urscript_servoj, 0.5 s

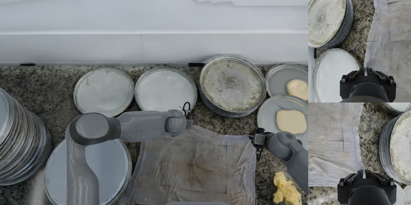R joints 30 7 -84 100 11 -21 -38, 503 -433 98, 44 4 -90, 90 -12 43, 10. L joints -36 -83 94 -81 -57 42 13, 559 -94 115, 38 -23 -90, -91 11 -41, 10. Camera 72 34 1268, 46 0 -89, 1 -100 0
servoj([0.5166, 0.1203, -1.4653, 1.7461, 0.1840, -0.3661, -0.6708]) # right
rq_move(225) # right
servoj([-0.6331, -1.4557, 1.6338, -1.4192, -0.9987, 0.7276, 0.2227]) # left
rq_move(227) # left

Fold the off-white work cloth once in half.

servoj([0.4503, 0.1092, -1.5048, 1.7732, 0.1847, -0.3629, -0.4945]) # right
rq_move(242) # right
servoj([-0.6017, -1.4656, 1.6948, -1.4706, -1.0572, 0.7098, 0.0097]) # left
rq_move(244) # left
